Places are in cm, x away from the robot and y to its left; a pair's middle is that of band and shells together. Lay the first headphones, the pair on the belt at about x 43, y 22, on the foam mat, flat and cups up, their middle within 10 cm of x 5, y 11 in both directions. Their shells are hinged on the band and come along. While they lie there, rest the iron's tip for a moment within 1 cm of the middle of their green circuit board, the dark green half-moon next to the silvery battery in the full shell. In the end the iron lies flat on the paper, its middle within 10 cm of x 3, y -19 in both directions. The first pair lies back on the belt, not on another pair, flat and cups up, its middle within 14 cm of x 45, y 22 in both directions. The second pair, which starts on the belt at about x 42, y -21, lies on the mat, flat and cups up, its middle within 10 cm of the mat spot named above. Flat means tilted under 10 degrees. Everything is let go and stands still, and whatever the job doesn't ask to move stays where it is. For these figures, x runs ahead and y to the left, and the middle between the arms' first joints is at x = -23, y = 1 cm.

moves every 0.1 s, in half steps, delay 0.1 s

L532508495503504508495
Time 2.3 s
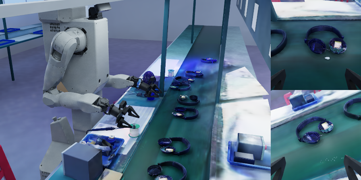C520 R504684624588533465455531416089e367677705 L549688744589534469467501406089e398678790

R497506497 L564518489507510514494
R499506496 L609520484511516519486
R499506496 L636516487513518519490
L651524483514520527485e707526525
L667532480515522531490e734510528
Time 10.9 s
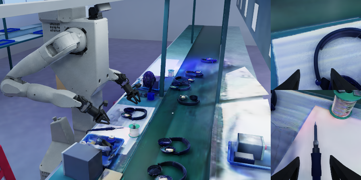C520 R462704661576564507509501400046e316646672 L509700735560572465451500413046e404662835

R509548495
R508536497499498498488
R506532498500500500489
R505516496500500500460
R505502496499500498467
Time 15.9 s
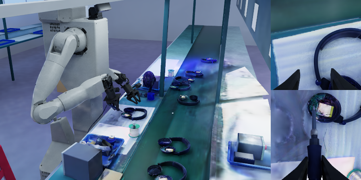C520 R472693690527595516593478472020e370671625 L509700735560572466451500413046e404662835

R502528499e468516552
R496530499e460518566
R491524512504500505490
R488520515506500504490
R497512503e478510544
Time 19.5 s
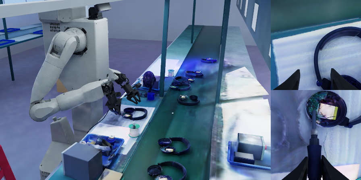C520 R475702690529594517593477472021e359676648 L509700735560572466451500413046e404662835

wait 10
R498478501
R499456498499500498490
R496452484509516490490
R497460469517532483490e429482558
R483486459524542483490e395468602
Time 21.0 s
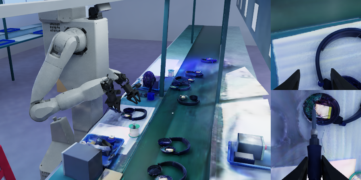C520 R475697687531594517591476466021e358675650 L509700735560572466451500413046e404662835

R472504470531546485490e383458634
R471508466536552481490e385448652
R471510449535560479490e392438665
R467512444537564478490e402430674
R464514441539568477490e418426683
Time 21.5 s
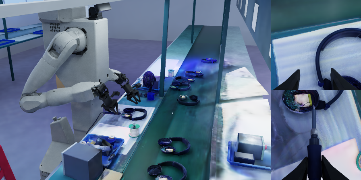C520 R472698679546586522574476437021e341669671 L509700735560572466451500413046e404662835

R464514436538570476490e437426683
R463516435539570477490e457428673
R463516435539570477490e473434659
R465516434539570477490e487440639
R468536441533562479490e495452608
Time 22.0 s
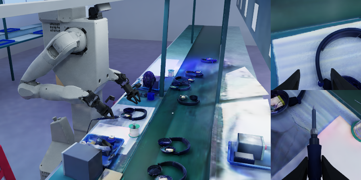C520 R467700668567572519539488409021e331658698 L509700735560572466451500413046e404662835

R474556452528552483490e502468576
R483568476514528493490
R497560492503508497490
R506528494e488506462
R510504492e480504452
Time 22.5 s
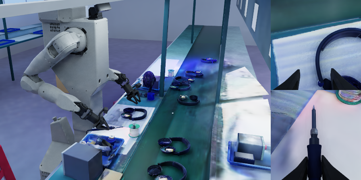C520 R462715661576565509511501401021e331653711 L509700735560572466451500413046e404662835

R504498494497500499517
R504496492497502499517
R504496492497504499515
R501496497
R502496499
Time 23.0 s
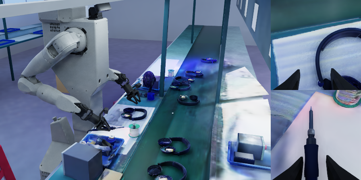C520 R463715660577564508511500401035e329653706 L509700735560572466451500413046e404662835

R504496499
R503496497
R501482497500500500505
R501468497500500500505
R501446497500500500509e478488476
R502434499499500498506e472486470
R497442499
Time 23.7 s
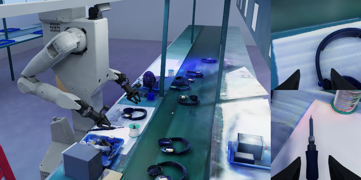C520 R464708660577564509510501401043e328653705 L509700735560572466451500413046e404662835

R497456499
R498476501
R498492501
hold
hold
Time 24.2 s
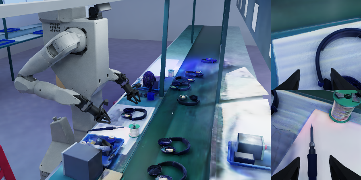C520 R464701660577563508511500401045e325651702 L509700735560572466451500413046e405663834

hold
L517514488500502500500
L531528474500506500500
L538546471500506500500
L535556474500506500500e562518501
L523554487502504499480e548506510
L510546498502502499480
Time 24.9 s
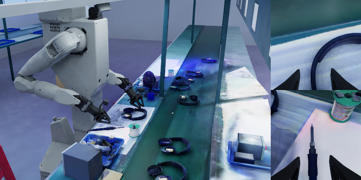C520 R463701660577563508511500401045e325651702 L515709729559572462448498415041e412667832

L509522507501500497464
L501510502500500500477
L501504502502500499490
L499502503502500499492
L499502503500500500492
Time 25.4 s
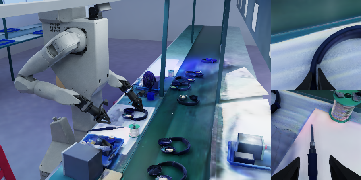C520 R463701660577563508511500401045e325651702 L516712729559571462447499415009e416667833

L501504502501500502492
L500480500
L500456500
L498442501e514494514
L501434496e521492518
L499460498
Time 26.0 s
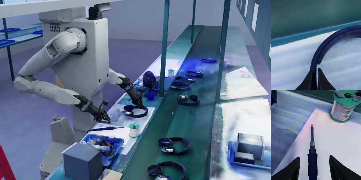C520 R463701660577563508511500401045e325651702 L516706730559572464448499415009e416667834

L504482499
L501496497
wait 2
R515490488500496500500 L538496499500496500493
R530482478501492502500 L573498497500494500493
R563466458499486503500 L620492497499488496493e581538460
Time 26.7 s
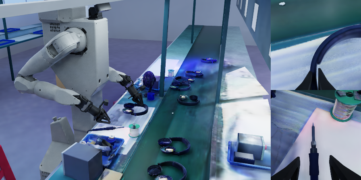C520 R464701660576565510512502401045e326652700 L518703729558573464448499415009e421667834

R591450439496480499500 L645490496499486496493e603536456
R611450426496476499500e598602347 L658490496499486496493
R624454413494474500500e621600324 L671490497499484498493e622530443
R636468400494472502500e642590310 L680488496499482498493e631524440
R649472384494470502500e661580294 L683488493499482498493e639514439
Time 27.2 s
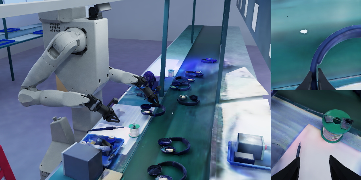C520 R479695651573566520525501403045e339667678 L548703730562572470457500410009e440674824

R664476370495468504500e681566283 L696488495499482498493e646506434
R675478355493468505500e696550273 L706488493499482498493e654498427
R690478344493466505500e714532269 L698508494499482498493e646490434
R703478333493464505500e728514268 L688528496499482498493e637484437
R715482326493464505500e744500275 L644548497499486496493e605484455
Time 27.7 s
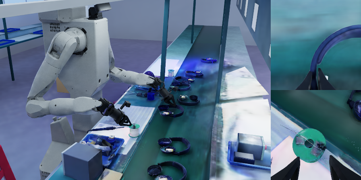C520 R497695638568567529538501408045e358676655 L577705729565572477466500406009e462676815

R729486317493464505500e759484282 L599564498497490499493e571486472
R742492310493466505500e774470294 L549546501e539488490
R756496303493468505500e790456307 L512518504
R755498305493470505500e791444324 L500506500500500500519
R735496316493474505500e771440344 L498506501500500500519
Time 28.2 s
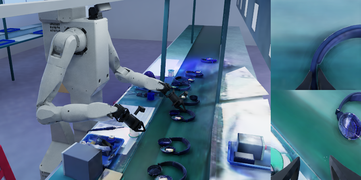C520 R516698626563569536549501413045e379678637 L593713728567571479471499404010e474673810

R734496319493476505500e772430359 L498506501500500500515e512490515
R715494330495478504500e753428376 L499504503e513488519
R714496335495480504500e753420389 L502502506
R692492349495482504500e729420404 L504498505
R691494352495482504500e731412416
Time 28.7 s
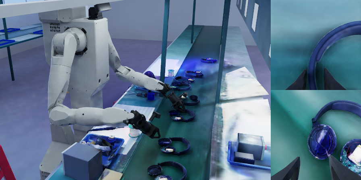C520 R536701613559570541556501417045e402675626 L592714728567572479471499404026e476672812

R671492368494484502500e710414428 Le514488514
R663494375494486502500e704412441 L498484501502500499510e515486518
R656494384494486502500e699406451 L501464504502500499510
R627492405496490501500e663420462 L487440511500500500516
R599488426496492501500e628434471 L467426510497500499512
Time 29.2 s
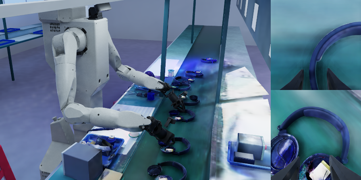C520 R554703600555571544561501421045e424668618 L592711728566572480471500404037e476670814

R572484446498494501500e592450479 L438436516499502498507
R546484468e557466488 L415462524e458488560
R522484485 L418482521e463486556
R506492500 L438488518
R497504499 L470492511
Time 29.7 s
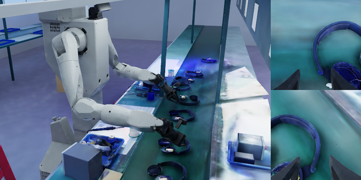C520 R565700591554571545563500423045e438660614 L578697733567571479471500404046e470669824

R498504501 L489498504
L496500499
L495500498
L495500498
hold
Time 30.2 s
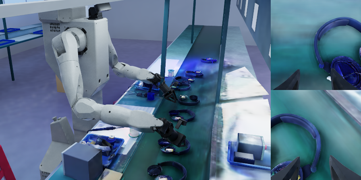C520 R565701592554571545563500423045e438660614 L576697734567571479471500404046e468668826

hold
hold
hold
R519514506498506501500
R536530512498512501500
R546550522500514500500
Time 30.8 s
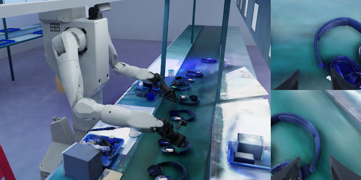C520 R566703591555572543562500421045e439660615 L576696734567571479471500404046e468668826

R546554526502512499500
R529546515501506497481
R513536506502502499481
R504516499500502500465
R504502492500502500476
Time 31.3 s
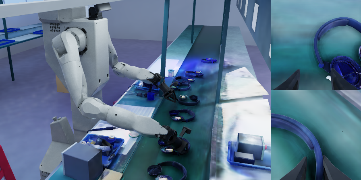C520 R573716597557572540557501418018e445662622 L576696734567571479471500404046e468668826

R502496495499500498489
R502496495499500498493
R503496497500500500493
R503496497500502500493
R503474497
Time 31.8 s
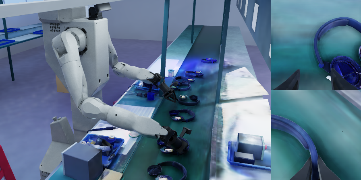C520 R573716596557572540557501418008e445661622 L576696734567571479471500404046e468668826

R502450499
R501438497
R501436496
R499462498
R500486500
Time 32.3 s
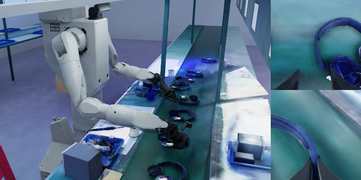C520 R573705595558572539556499417008e444661620 L576696734567571479471500404046e468668826

hold
hold
hold
hold
hold
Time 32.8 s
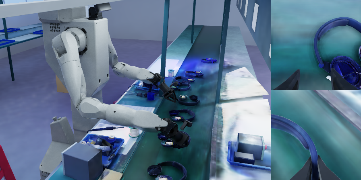C520 R573705595558572538556499417008e442661620 L576696734567571479471500404046e468668826

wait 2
R487490522
R475482543
R457472580500496500493
R440474598
R430470613500496500493
R430468617
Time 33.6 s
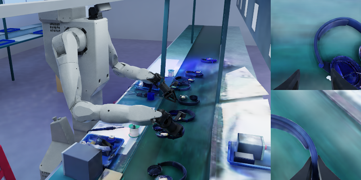C520 R565697611557572540557500418008e432668623 L576696734567571479471500404046e468668826

R429476620500496500493
R429482621
R429492621497496499493
R429500626
R426506631500494500493
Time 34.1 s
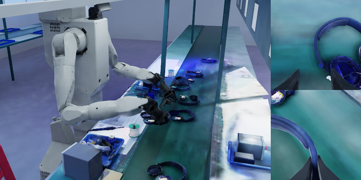C520 R548690639557571541559499419008e413677630 L576696734567571479471500404046e468668826

R428508628
R430510623
R431514625500498500493
R429524626e431522587
R431528625502496499493e430520596
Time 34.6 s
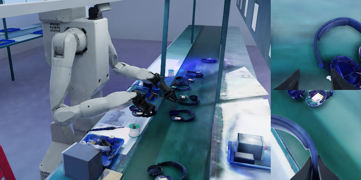C520 R531693670555572542561499421008e397682644 L576696734567571479471500404046e468668826

R431536625
R431538625503496501493
R443556600
R458570573e443498583
R477572536e462498571
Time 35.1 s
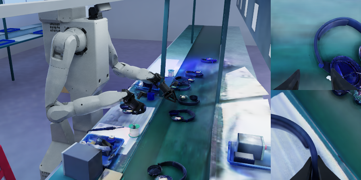C520 R516703698554571545564501423008e381685663 L576696734567571479471500404046e468668826

R491568516
R496540508
R502518495
R503500497499500498519e500500517
R502500499499500498519e499500515
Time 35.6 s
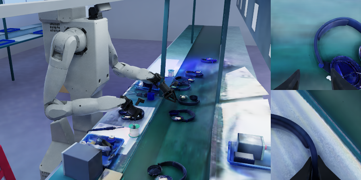C520 R513715701553572545563501423009e377684672 L576696734567571479471500404046e468668826

R503500501499500498516
R499502503
hold
hold
hold
R500484500500500500511
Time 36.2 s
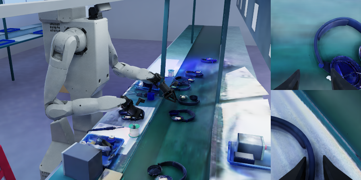C520 R514714700554572544563501422025e377684673 L576696734567571479471500404046e468668826

R500466500500500500511
R493438486499500498516
R484422474499500498511e496498495
R472424453497500499506e484496491
R467432440
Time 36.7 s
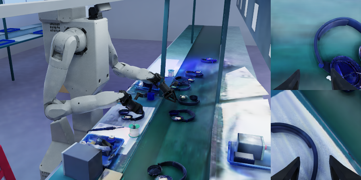C520 R512702698554571545564500423045e376684671 L576696734567571479471500404046e468668826

R465452455
R471466462
R485482478e492498507
R494494494e499500520
hold
